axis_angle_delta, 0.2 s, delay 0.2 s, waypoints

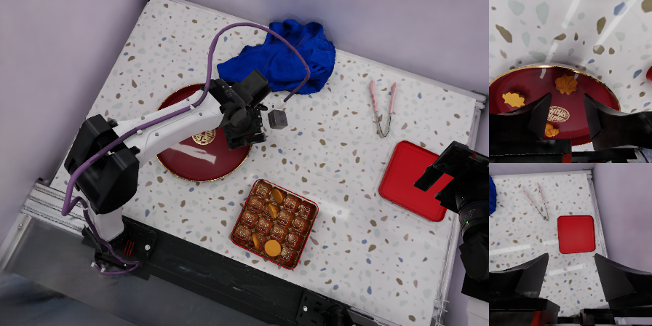R 362 -348 262, 75 -24 -61, -19 -97 15, 89. L 372 106 36, 15 -18 -97, -85 -53 -3, 61. Camera 153 0 757, 20 8 -98, 35 -94 0

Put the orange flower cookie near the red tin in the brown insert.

right position: 0.0 0.0 0.0; rotation: -0.09 -0.88 -0.47 0.1
left position: 0.6 -0.6 -0.8; rotation: -0.92 -0.25 -0.31 2.7; gripper: 6.2
